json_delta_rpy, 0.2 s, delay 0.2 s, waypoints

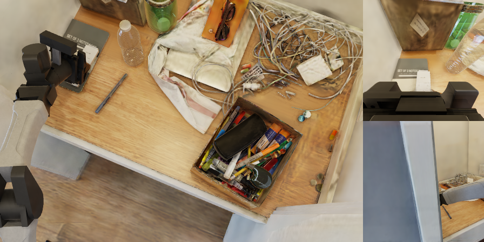R 608 273 31, 82 3 -57, 5 -100 2, 40. Camera 360 -186 1007, 23 11 -97, 45 -89 0

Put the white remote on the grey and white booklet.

{"arm": {"position": {"x": 1.3, "y": 10.1, "z": -1.0}, "rotation": {"roll": 1.4, "pitch": -0.8, "yaw": 1.1}, "grip": 0.41}}
